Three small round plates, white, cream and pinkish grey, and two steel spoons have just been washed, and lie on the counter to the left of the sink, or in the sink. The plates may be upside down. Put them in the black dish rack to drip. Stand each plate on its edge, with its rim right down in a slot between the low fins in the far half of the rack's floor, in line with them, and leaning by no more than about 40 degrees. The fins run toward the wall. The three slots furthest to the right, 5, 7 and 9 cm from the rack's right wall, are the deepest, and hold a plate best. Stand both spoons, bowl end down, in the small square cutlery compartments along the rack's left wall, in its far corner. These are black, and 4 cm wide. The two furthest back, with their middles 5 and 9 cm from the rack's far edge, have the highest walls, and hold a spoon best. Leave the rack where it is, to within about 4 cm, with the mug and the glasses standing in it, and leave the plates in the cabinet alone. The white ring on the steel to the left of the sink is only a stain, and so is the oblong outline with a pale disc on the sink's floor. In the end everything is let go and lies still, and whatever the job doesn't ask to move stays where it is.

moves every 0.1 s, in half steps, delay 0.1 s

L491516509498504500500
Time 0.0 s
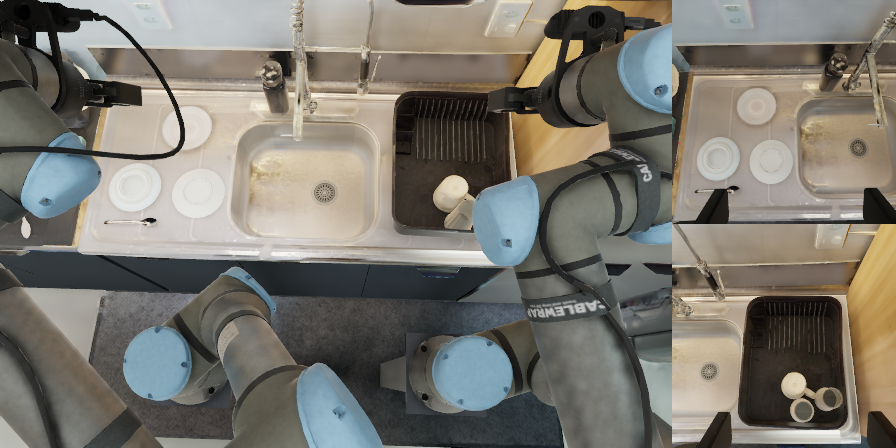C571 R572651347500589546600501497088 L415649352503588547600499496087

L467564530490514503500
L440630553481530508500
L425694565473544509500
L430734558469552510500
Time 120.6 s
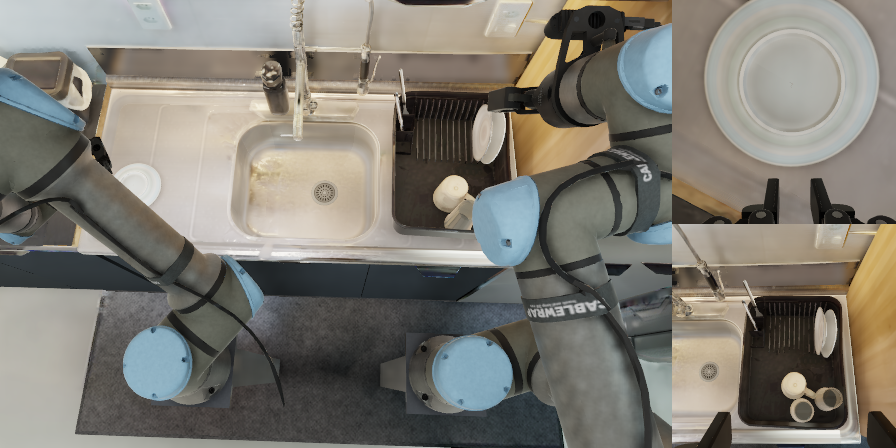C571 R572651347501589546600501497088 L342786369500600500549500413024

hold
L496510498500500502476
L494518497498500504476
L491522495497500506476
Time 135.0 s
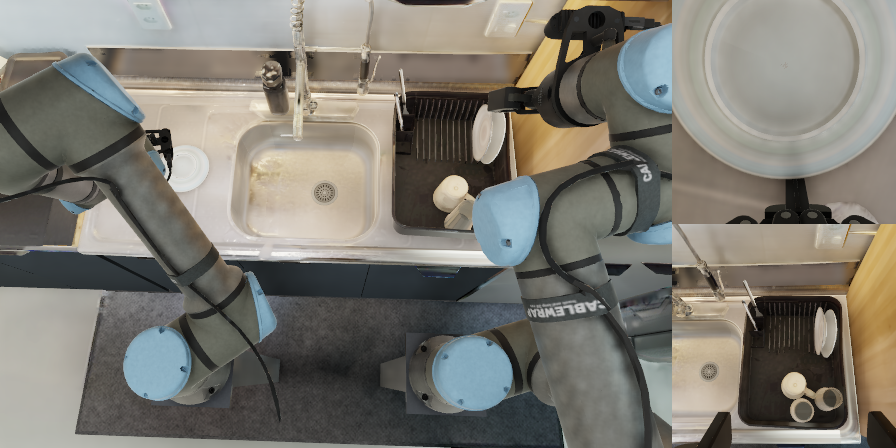C571 R572651347501589546600501497088 L370798385492600498524500403000

hold
L498494500
L498490500
L498490502
L496494504
L497498506
L495496509
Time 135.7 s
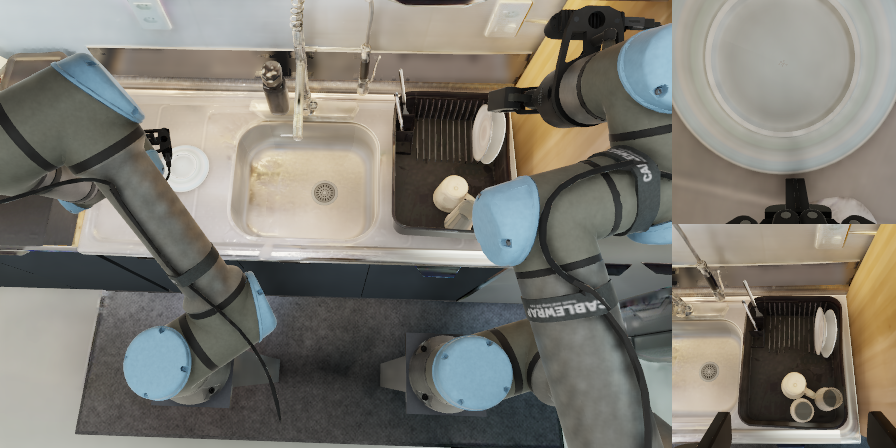C571 R572651347501589546600501497088 L370797385492600497524499403000

L497498508
L499498508
L499500506
L500504502
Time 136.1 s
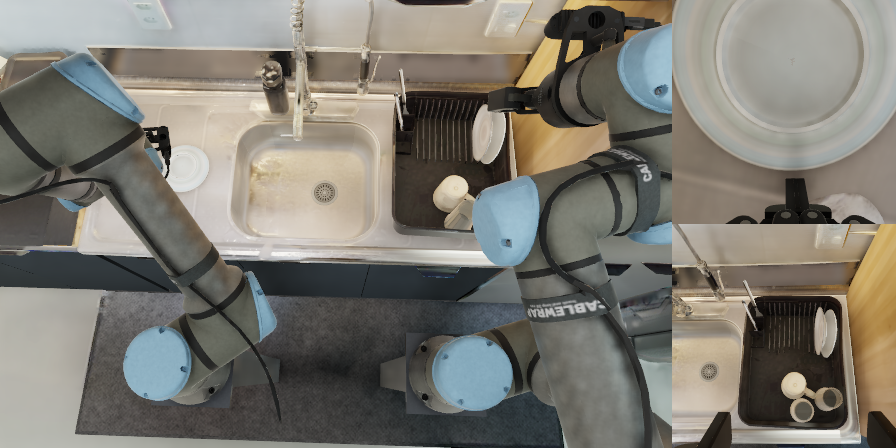C571 R572651347501589546600501497088 L369797386492600498524500403000

L500504502
L498504502
L498504502
L498504502
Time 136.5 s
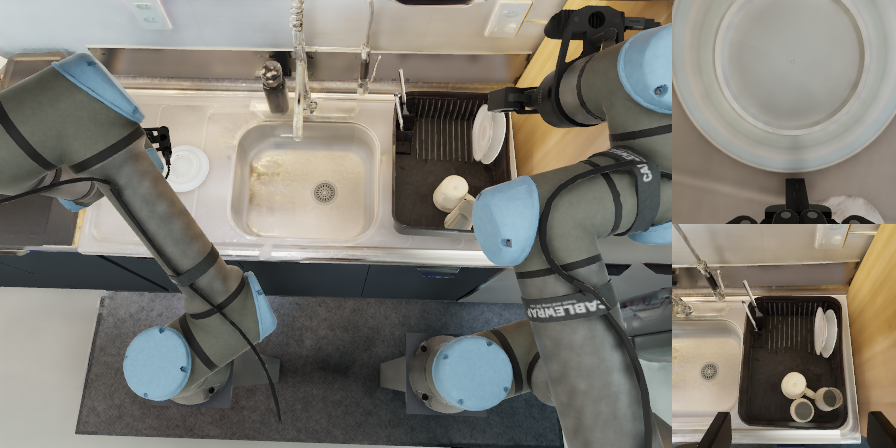C571 R572651347501589546600501497088 L369797386492600497524499403000

L498504502
L498502502
hold
hold
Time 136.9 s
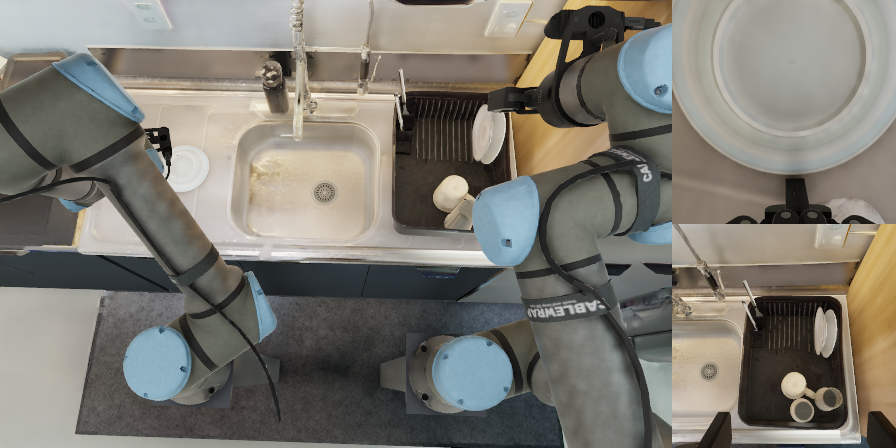C571 R572651347501589546600501497088 L369798387492600498524500403000

hold
hold
hold
hold
L500502502
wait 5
L504500502
L508500503
L510500503
L508500503500502500500
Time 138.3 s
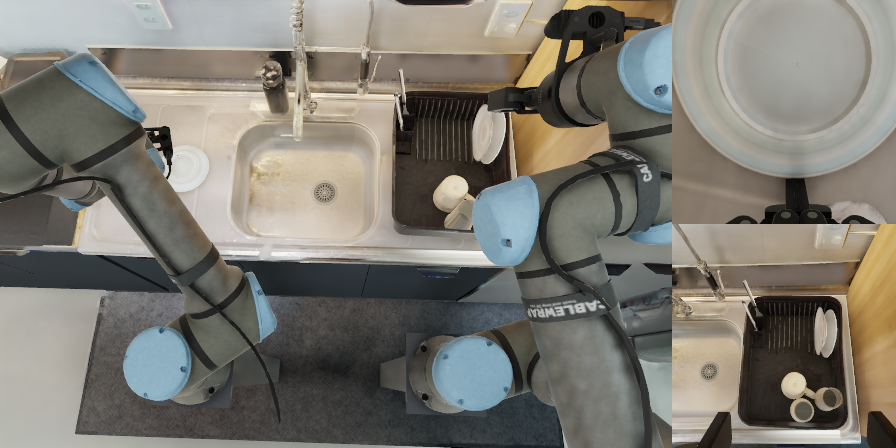C571 R572651347501589546600501497088 L370798387491600498524500403000

L508500503
L508500503
L510500503500502500500
L510500503
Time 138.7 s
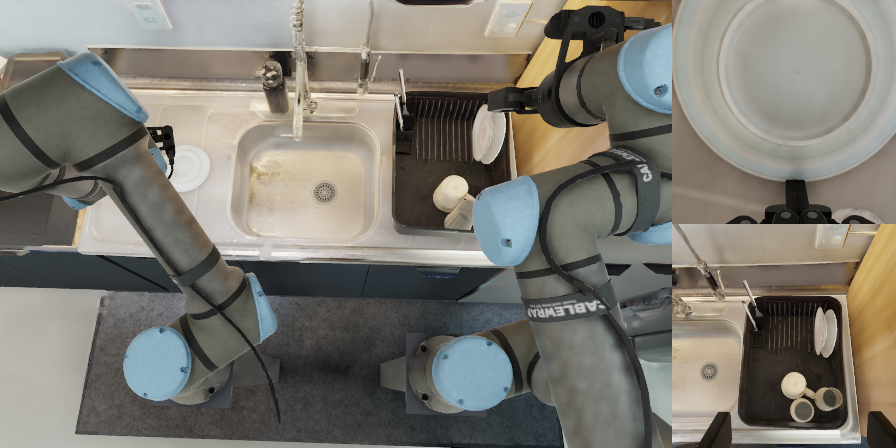C571 R572651347501589546600501497088 L371798388491600498523500403000

L510500503500504498500
L510500503
L510500503
L509500505
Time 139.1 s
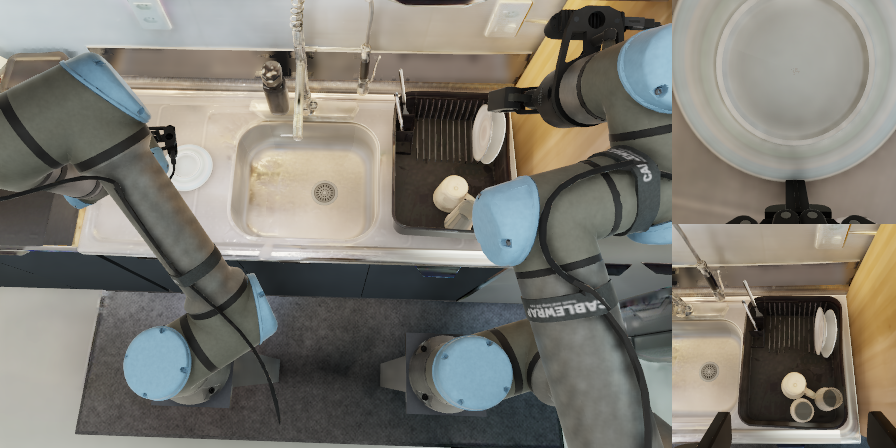C571 R572651347501589546600501497088 L373798388492600498521500402000

L509500505500502500500
L509500505
L510500503
L510500503500502500500
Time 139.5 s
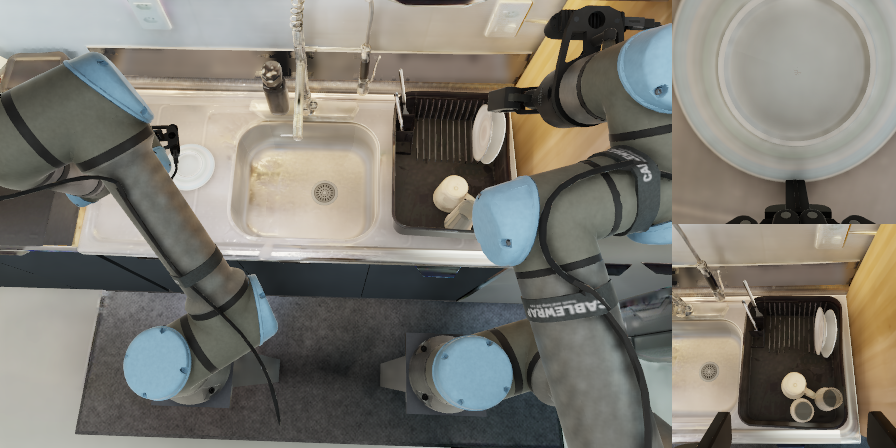C571 R572651347501589546600501497088 L375798389492600498520500402000

L510500503
L510500503500504500500
L510500503
L510500503
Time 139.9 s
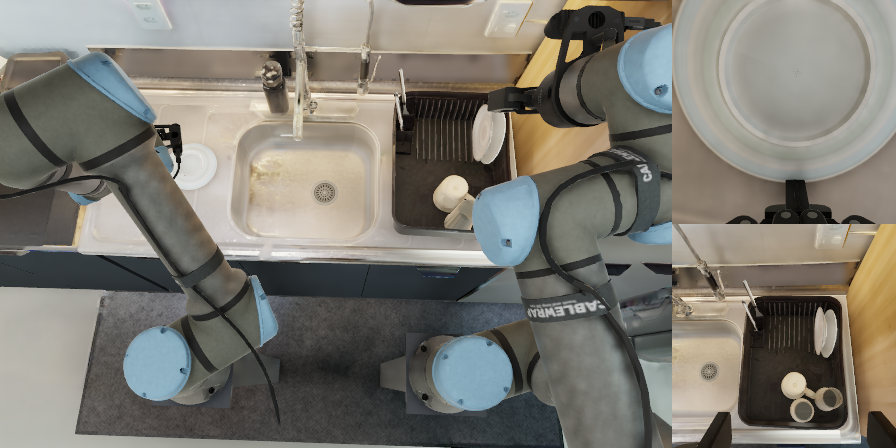C571 R572651347501589546600501497088 L376798390492600498519500402000

L510500503
L510500501500502500500
L510500503
L510500503
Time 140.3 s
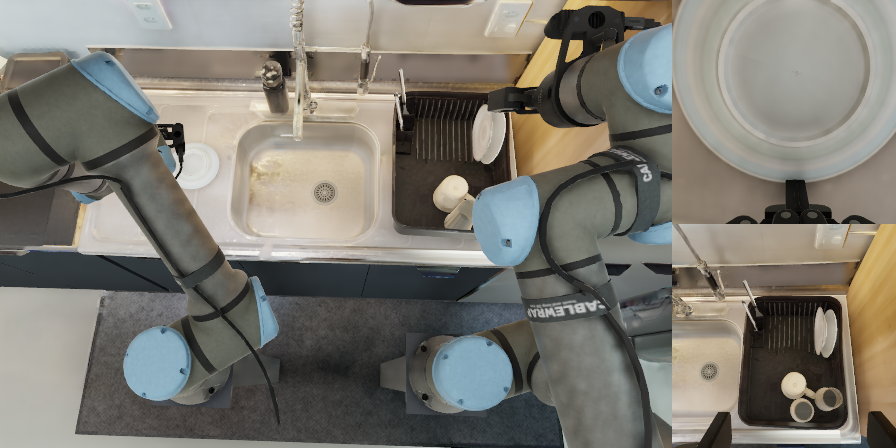C571 R572651347501589546600501497088 L378798390492600498518500402000

L510500503500502500500
L510500503
L506500501
L506500501500502500500
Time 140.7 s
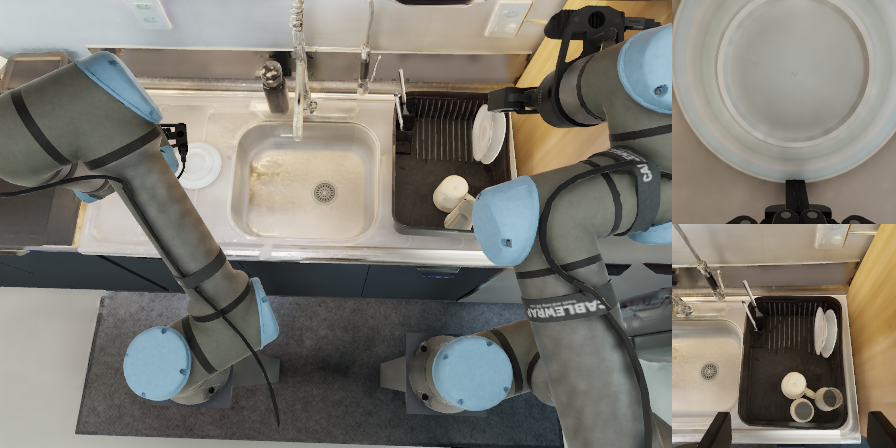C571 R572651347501589546600501497088 L379798391491600498517500401000

L506500501
L508500501
L508500501
L506502499498502498500
